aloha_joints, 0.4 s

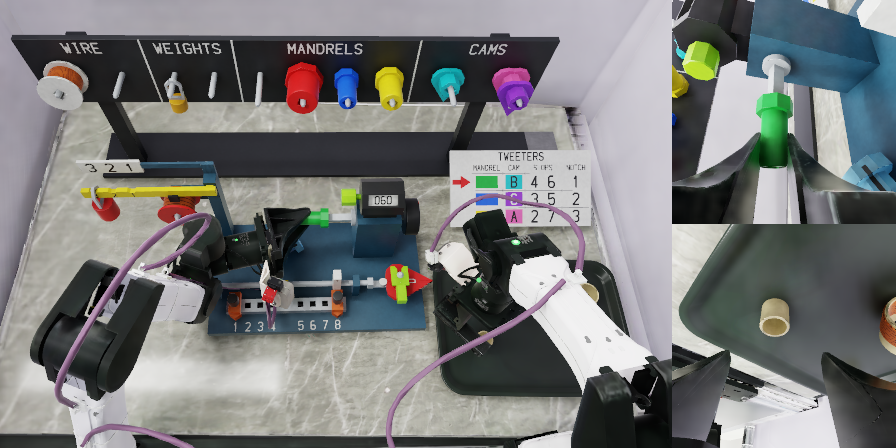R joints 11 88 59 -61 0 -33, 226 -283 77, 0 0 -100, 70 -71 0, 86. L joints -20 116 46 64 54 80, 405 28 127, 25 -97 -6, -26 -1 -97, 24. Camera -24 5 951, 46 -3 -89, -2 -100 3
[-0.357, 2.027, 0.804, 1.126, 0.949, 1.395, 0.27, 0.192, 1.537, 1.024, -1.063, 0.003, -0.579, 1.00]

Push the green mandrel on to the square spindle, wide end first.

[-0.432, 2.063, 0.874, 1.098, 0.883, 1.384, 0.00, 0.192, 1.537, 1.024, -1.063, 0.003, -0.579, 1.00]
